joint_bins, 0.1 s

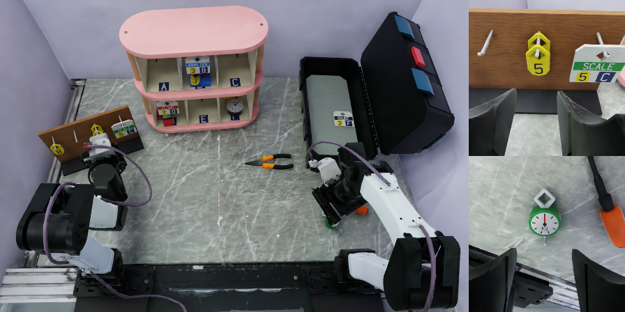R joints 2 67 40 -57 -4 -30, 168 -300 66, 14 9 -99, 53 -85 0, 57. L joints -2 88 10 74 -26 0, 352 367 123, 91 40 -3, 40 -92 0, 41. Camera -185 13 961, 52 -3 -85, -2 -100 2

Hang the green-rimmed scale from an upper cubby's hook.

128 129 125 134 128 127 166 128 128 128 128 128 128 122
